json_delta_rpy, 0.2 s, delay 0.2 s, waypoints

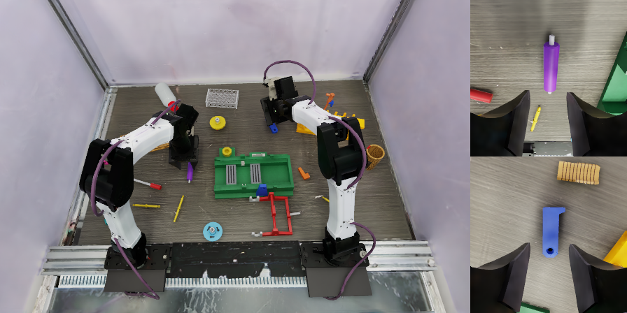R 501 -154 68, 60 22 -77, 35 -94 0, 48. L 307 168 62, 16 1 -99, 1 -100 -1, 45. Camera -171 -29 950, 50 2 -87, -1 -100 -3

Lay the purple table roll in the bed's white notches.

{"right": {"position": {"x": -0.9, "y": 0.3, "z": -0.6}, "rotation": {"roll": 0.0, "pitch": -0.2, "yaw": -0.5}, "grip": 0.54}, "left": {"position": {"x": 5.8, "y": -1.7, "z": -27.1}, "rotation": {"roll": -0.4, "pitch": -0.6, "yaw": 0.0}}}
